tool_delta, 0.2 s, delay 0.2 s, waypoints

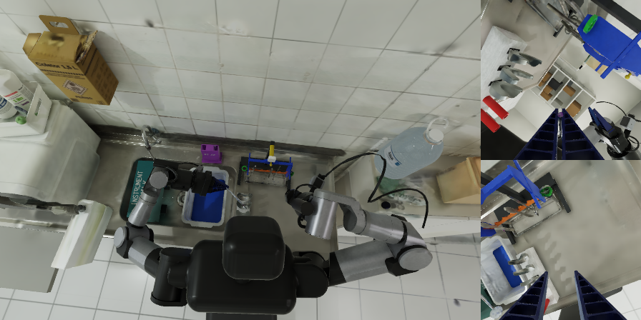R 214 904 188, 0 93 36, 82 20 -53, 34. L -52 1006 271, 93 36 -3, 31 -76 57, 7. Camera 1326, 1 93 37, 100 -1 0

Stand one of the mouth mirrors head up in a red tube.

R500500501500500499500 L449494495485462443493
